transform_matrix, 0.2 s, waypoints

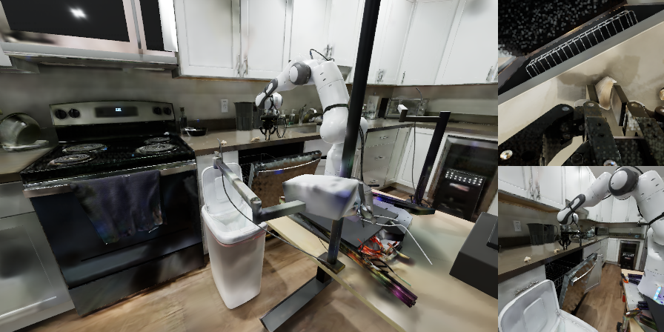R 665 -139 13, 1 -1 -100, 59 81 0, 20. Camera -461 827 323, 77 -54 -34, -58 -82 0
matrix: -0.807 0.591 0.010 0.665 0.591 0.807 -0.011 -0.139 -0.015 -0.003 -1.000 0.013; gripper: 0.020

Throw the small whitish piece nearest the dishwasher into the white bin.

matrix: -0.809 0.588 0.002 0.662 0.588 0.809 -0.002 -0.134 -0.003 0.000 -1.000 0.012; gripper: 0.000
